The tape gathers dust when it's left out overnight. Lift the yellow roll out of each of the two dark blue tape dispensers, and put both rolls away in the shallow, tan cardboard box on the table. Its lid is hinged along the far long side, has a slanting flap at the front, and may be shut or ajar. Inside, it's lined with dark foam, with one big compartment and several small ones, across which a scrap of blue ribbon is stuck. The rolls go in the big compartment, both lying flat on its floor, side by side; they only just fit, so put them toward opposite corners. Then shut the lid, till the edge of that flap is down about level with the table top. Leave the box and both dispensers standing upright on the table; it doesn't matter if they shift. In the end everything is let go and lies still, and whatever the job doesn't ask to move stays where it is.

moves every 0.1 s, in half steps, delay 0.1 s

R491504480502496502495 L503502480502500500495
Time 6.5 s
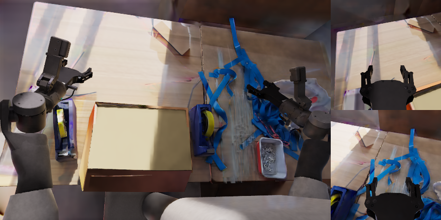C569 R626668336477560577596499530073e613629210 L462668337520558579597502475072e464624204

R482508459502490502495 L506504458502502500495
R468518419504482504484 L512512417504504498486
R457520392506476506487 L519514389506504496489
R456528376504476508480 L520524371504504496483
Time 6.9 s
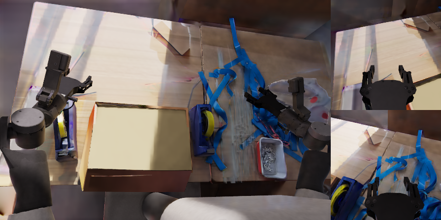C569 R621669325467556576592500539060e613627201 L464668326522554581596502472061e466622194

R456526376506476508486e511460405 L518522371504504498488
R456526376506476508479e516456411 L516522369504504498482
R454528376504472506486 L518520371504504496488
R452528378504472506480 L518520371502504496483
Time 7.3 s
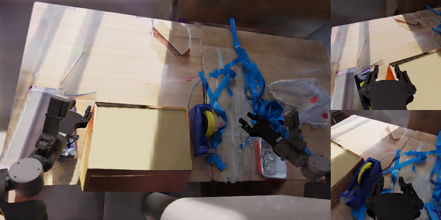C569 R611674300450549571583502556035e614619182 L469671301526549583595501469040e472612173

R456528376504476506486 L518520371504504498488
R452530378504476508482 L518520371504504498482
R448532380506474508488e522458457 L518522369502504496488
R438534387506474508487e526464467 L516526373504504496485e504438458
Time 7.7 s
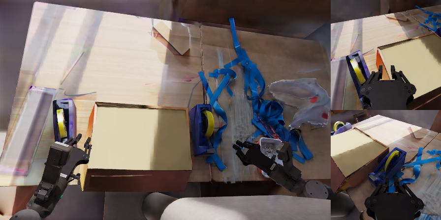C569 R600678275435543563570502571010e614612172 L473674276531545584594501465019e478600159

R432540387504474508494 L516532375504504498490e494446468
R421540398504474508500 L518554379502506498488
R417542406504474508500 L517566387504506496495
R420538418504476508500e512500503 L513584401504504496500
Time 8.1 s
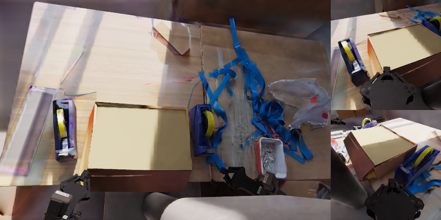C569 R586686254422536551555500584000e617608168 L476681252535540585592501461000e479593155

R428534429504480506500e516502507 L512596415504504496500
R452524450502484504500 L511590433504504496500e480560545
R468514469500490504500 L507582444502502498500
R488506491 L504558462502502498500
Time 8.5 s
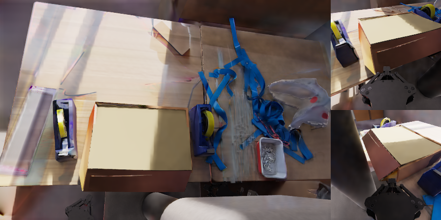C569 R573692241415532541543500590000e618608168 L479698235538535585591501459000e477601161

R496502496 L503540478
L500518492
L502506498
hold
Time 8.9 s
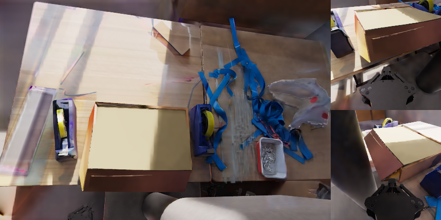C569 R572692240414531540542500591000e618608169 L480705230539534585591500458000e476608166

hold
L507512514
L513524525
L516522537
L516516539500500500500
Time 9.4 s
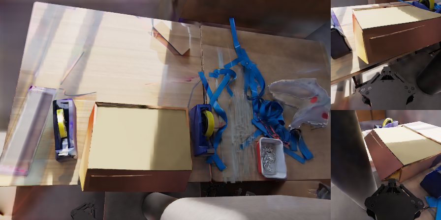C569 R572692240414531540542500591000e618608169 L482708233540535585591500458000e477610168

L514506539
L514500539
L511498529
L509498522
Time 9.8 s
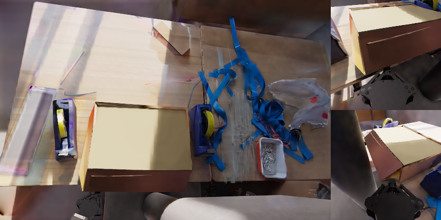C569 R572692240414531540542500591000e618608169 L485709240540535585590500457000e479612170

L503474514
L500450510
L498428504
L498414502
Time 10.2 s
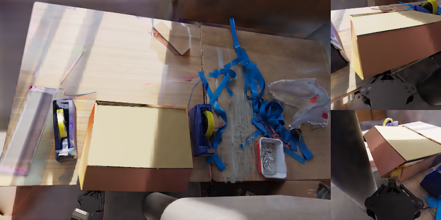C569 R572692240414531540542500591000e618608169 L486702244540535585591500457000e480607165

L494410490
L489412479e482422451
L468442460496496500514e472432463
L451468446492494500507
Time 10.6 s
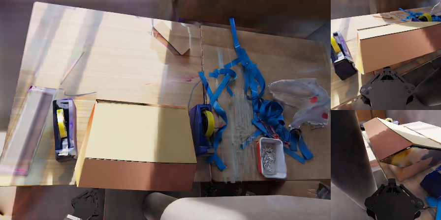C569 R572692240414531540542500591000e618608169 L483685242539534586591500459001e480593155

L432472497482480503517
L419462558474468505512
L420450588476464505525
L422450588476464505518
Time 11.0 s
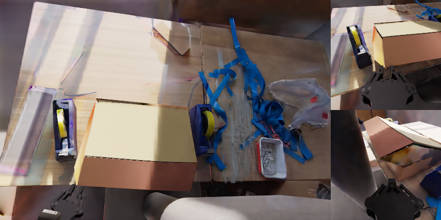C569 R572692240414531540542500591000e618608169 L468680245523548585597496476021e478584151

L435462597476462505518
L447474609476462505510
L467488612480468503505e485564529
L481496607484472503500e480582543
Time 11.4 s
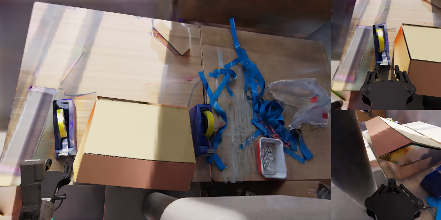C569 R572692240414531540542500591000e618608169 L454676264497565576600498506042e479586151

L496500576490484502500
L501494554498492500500
L499500524
L500498510
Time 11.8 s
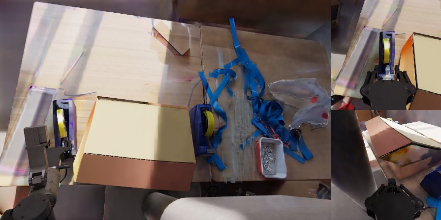C569 R572692240414531540542500591000e618609169 L452676277488571570599500517043e477598158

L502500500
L500500500
hold
R474518505500506500500 L495518518498504500500
R448534511500510500500 L490534537498510500500
R433530519500508502500 L490538545500510500500
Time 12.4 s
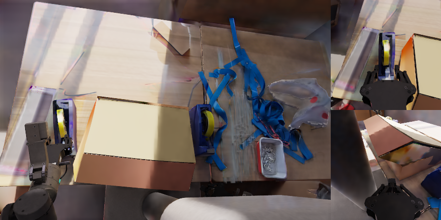C569 R569695241415532542544500590000e615610169 L452678280489571570599500515043e476600160

R433522527500506500500 L490538541502506500500
R442496533e486506505 L494534536
R450474534e506496498 L496530532
R473452525502498502500 L499520526
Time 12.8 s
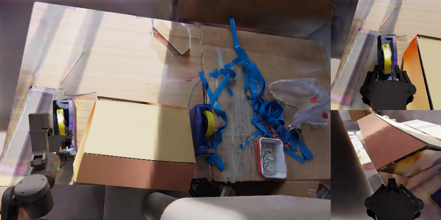C569 R557697246417532545548500588000e609612171 L450686287492571570599499512043e471607167

R491438518 L499514518
R501434518502500502500 L498506510500500502460
R501432520e529476481 L498502504500500502460
R501416528504494506500e541478488 L500500502500502500471
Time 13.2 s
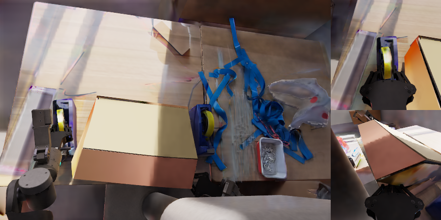C569 R555685251416530545547500588000e611608167 L450688290492571570599500512024e470610170

R500398532504488510500 L500500500500502500481
R502392546506486510500 L500500500500500500481
R503392552506484508500 L500500500500500500482
R503396566508484508500 L500490500
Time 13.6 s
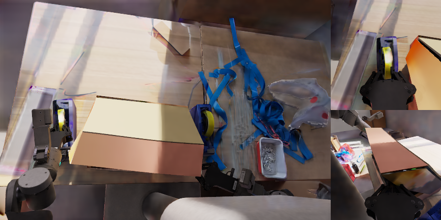C569 R555666258411524538540502592000e619607168 L450688290492571570599500511019e470610170

R504398574508484510500 L500480500
R504408584506484506500 L500456500
R504416588504484502500e562538591 L498436498
R505424598504486500500e567534607 L496424500
